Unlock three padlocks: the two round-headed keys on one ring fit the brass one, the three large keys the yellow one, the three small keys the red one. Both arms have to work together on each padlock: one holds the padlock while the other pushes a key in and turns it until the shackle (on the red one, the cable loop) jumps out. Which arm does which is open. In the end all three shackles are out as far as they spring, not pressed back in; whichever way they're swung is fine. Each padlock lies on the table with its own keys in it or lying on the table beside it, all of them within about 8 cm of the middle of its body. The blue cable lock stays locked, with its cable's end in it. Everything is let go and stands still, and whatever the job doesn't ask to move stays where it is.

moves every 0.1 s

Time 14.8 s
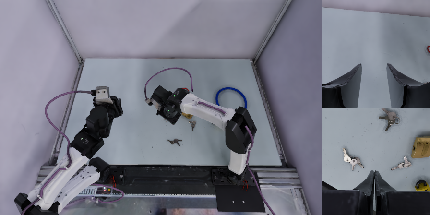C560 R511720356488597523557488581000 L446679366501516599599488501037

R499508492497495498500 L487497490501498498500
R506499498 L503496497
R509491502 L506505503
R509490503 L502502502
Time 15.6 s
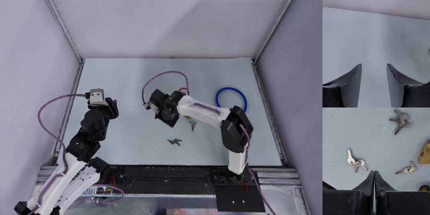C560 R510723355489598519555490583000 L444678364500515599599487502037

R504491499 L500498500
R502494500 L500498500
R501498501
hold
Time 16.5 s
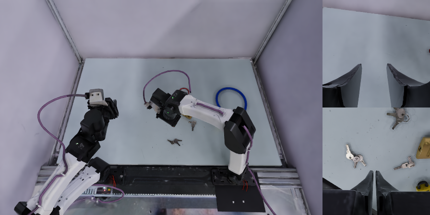C560 R511720354490598519555489583014 L444678364500515599599487502037

R489519474486496488522
R488530467483495486500
R493532465483496486500
R497529470485499489500
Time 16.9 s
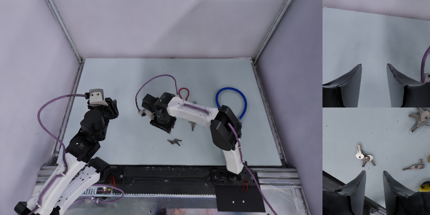C560 R508727348502600509548492587026 L444678364500515599599487502037

R498523477488500492500
R497520482491501495500
R496519484492501496500
R496518484493501496500
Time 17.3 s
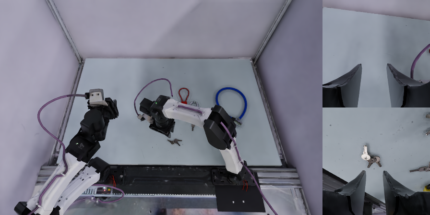C560 R508731345506600503548494588026 L444678364500515599599487502037

R496515486494501497500
R497515488495501497500
R497516490495501498500
R498517491495501498500
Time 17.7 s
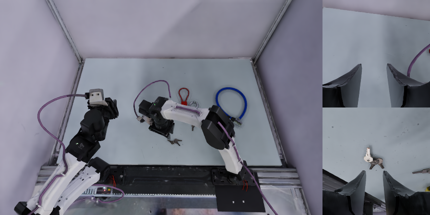C560 R508732344508600502547495588026 L444678364500515599599487502037

R498520491496501499500
R498519491496501499500
R498517491496501499500
R500515490496501498500
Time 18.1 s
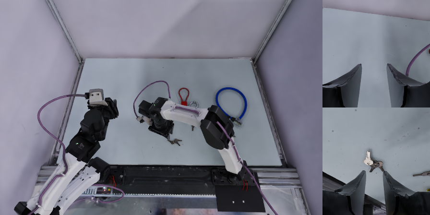C560 R507733345507600502547495588026 L445678364500514599599486502037

R500515490495501498500
R501515490495501498500
R501515489495501498500
R501513490496501497500
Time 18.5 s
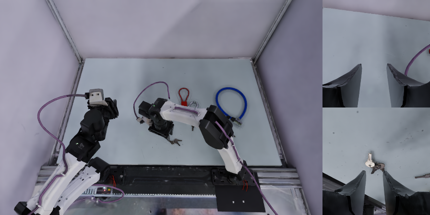C560 R507736343508600500548497588026 L445678364500514599599486502037

R501509492497501498500
R499503496
hold
hold
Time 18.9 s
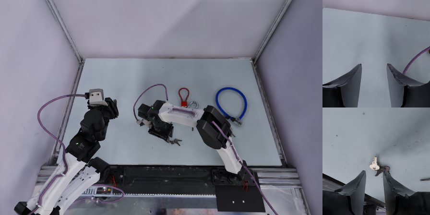C560 R507738342509600497548498588026 L445678364500514599599486502037

R501498501
R501498501
R501498502
R501498501
R501498501
R501499501
R501499501
R501499501
R500498501
R500498502
R498502503
R496506504501502500500
R495510504
R494513504
R495514503
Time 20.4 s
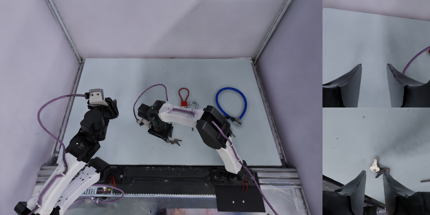C560 R506738342508600498549498587026 L445678364500514599599486502037

R497514502
R498513502
R499513501
R500515501
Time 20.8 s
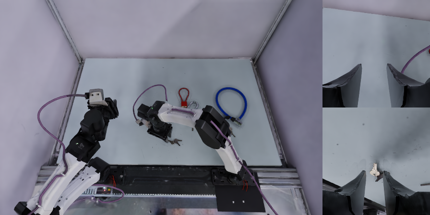C560 R505740343507600498549498587026 L445678364500514599599486502037

R501516500
R501517500
R501514500
R500512500
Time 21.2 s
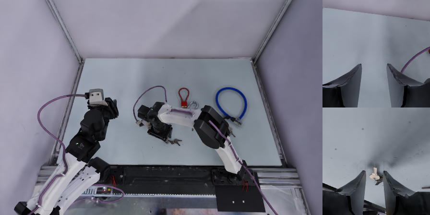C560 R505742342507600498549498587026 L445678364500514599599486502037

R500510500
R501509500
R501509500
R501509500
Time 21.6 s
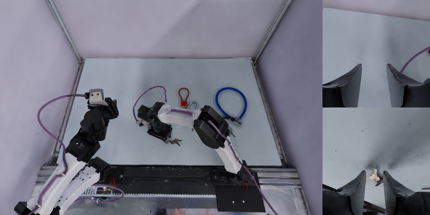C560 R505742342507600498549498587026 L445678364500514599599486502037

R501508500
R501505500
R501503500
R501503500
R501503500
R501503500
R501503500
R501503500
R500503500
R501503500
R501503500
R501503500
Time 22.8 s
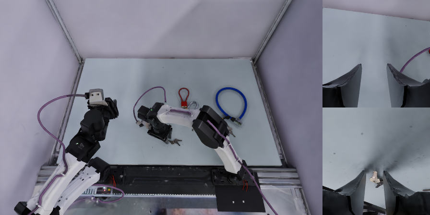C560 R505743342508600498549498587026 L445678364500514599599486502037

R500503500499500500474
R500502500499500500474
R501502501500500499484
R500502500500500500495
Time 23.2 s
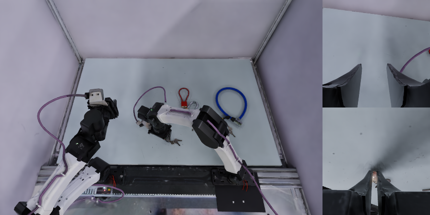C560 R506743343508600498549498587006 L445678364500514599599486502037

R500502500500500500495
R500502500499500500495
R500502500
R500502500
R500502500
R500502500
R500502500
R500502500
hold
R500502500
hold
R500493500501500502495
R499485500503500505495
R503469505506503508495 L512501500502501499500
R507453509510506511495 L524502500503502499500
R512438519515513513495 L546503501506505498500
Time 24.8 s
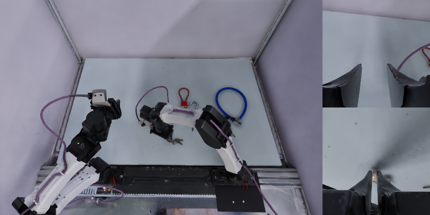C560 R508741343506600499552497585006 L451676363507512599599485495037

R514426527519518515495 L557508503507503498500
R521424535522525513495 L563513504509501497500
R530430539523529510495 L564513505510499496500
R537435540522533507495 L562508505512499494500
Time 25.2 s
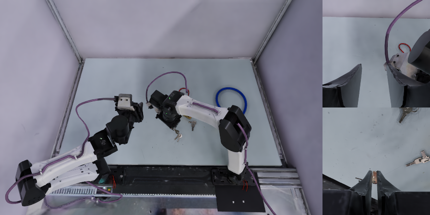C560 R513723353495598517571492570006 L476680363519507598597486482037

R541437539522534505495 L560501506513499492500
R543435538522535505495 L561498504514500492500
R542431539523535505495 L561495502514502491500
R540426541525535506495 L563492502514503490500
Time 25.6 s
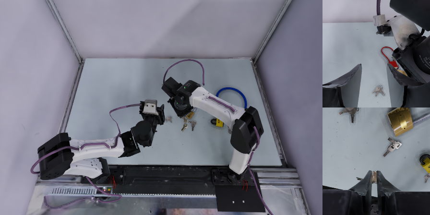C560 R525711365502595532590484542006 L499686364524498597596488476037

R540422542527536507495 L566485502515504489500
R542422540527536506495 L568481502515505488500
R544423539526536506495 L567483502514505489500
R545423537526536506495 L561485504512505491500
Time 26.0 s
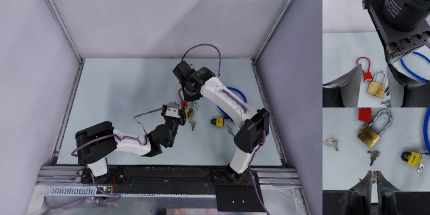C560 R535695378510587548599485507006 L523686365529485594593483469037

R546425536526536505495 L557485507511506493500
R541436528522531503495 L548484512510506496500
R534448522518526502495 L542485516508506498500
R524466511512517500495 L531486523506504501500
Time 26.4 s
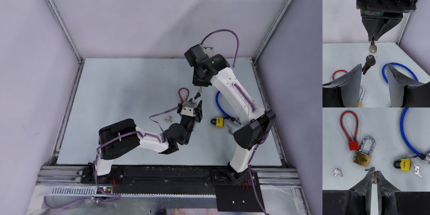C560 R545681388521579558597491478006 L538682367532475592590479463037

R516476503508511499495 L523487531504503502500
R512479498507506499495 L514491531502502505500
R509478498507505499495 L511498527501502507500
R509477499508504499495 L509507515499502508500
